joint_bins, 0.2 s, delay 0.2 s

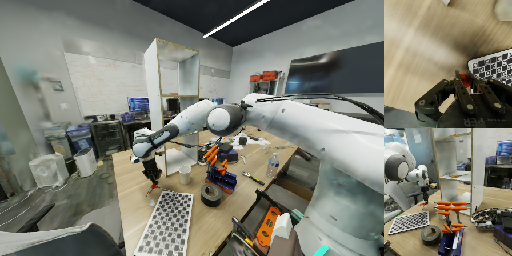R joints 16 72 18 -53 -21 111 -92, 651 313 81, -16 -12 -98, -80 -57 20, 21. Camera 49 459 597, 78 -56 -27, -58 -81 0

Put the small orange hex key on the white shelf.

124 100 125 90 141 148 181 0
